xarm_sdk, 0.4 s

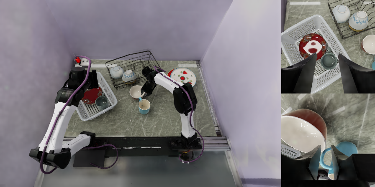R 343 -41 77, 14 17 -97, -52 -83 -22, 25. L 296 269 316, 86 0 -51, 0 -100 0, 51. Camera -178 3 969, 51 -2 -86, -1 -100 1
right.set_servo_cartesian([342.6, -40.6, 77.4, -167.1, -1.5, -32.3])
right.set_gripper_position(236)
left.set_servo_cartesian([296.5, 269.1, 316.5, 179.6, -59.5, 0.4])
left.set_gripper_position(469)

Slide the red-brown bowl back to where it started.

right.set_servo_cartesian([346.7, -36.6, 62.6, -166.6, -2.2, -33.1])
right.set_gripper_position(0)
left.set_servo_cartesian([296.6, 269.1, 316.3, 179.6, -59.5, 0.4])
left.set_gripper_position(463)
